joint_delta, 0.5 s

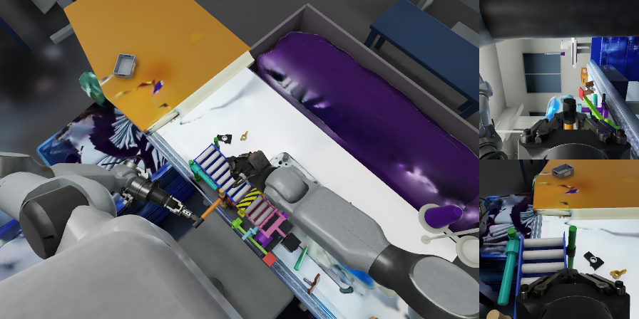R joints 22 75 -87 97 76 -19 -4, 345 239 159, -2 69 -72, 100 3 0, 3. L joints 95 -37 -8 -82 101 -26 -73, 153 171 97, 29 -96 1, 0 0 -100, 20. Camera 137 -34 1086, 24 25 -94, 73 -69 0

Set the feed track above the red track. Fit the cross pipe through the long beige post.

R500500500500500500500497 L470512524506479495508480
